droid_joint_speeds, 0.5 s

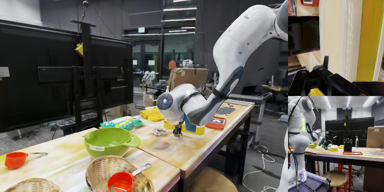R joints 2 -3 11 -144 -73 122 42, 496 -61 39, 32 -76 -57, -23 52 -82, 89. Camera -24 605 361, 78 -59 -18, -60 -80 1

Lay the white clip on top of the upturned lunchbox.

[0.05, -0.19, 0.03, 0.11, 0.35, -0.15, -0.23, 0.00]
